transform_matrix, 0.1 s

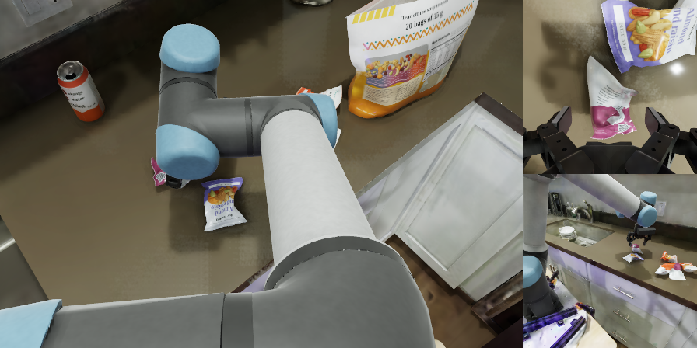R 600 -79 55, 11 17 -98, -81 58 1, 85. Camera 137 1 746, 46 -24 -85, -48 -88 -1
matrix: -0.569 -0.815 0.112 0.600 -0.797 0.580 0.170 -0.079 -0.203 0.007 -0.979 0.055; gripper: 0.085

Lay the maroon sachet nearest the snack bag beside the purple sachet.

matrix: -0.567 -0.815 0.117 0.601 -0.798 0.579 0.168 -0.080 -0.204 0.002 -0.979 0.118
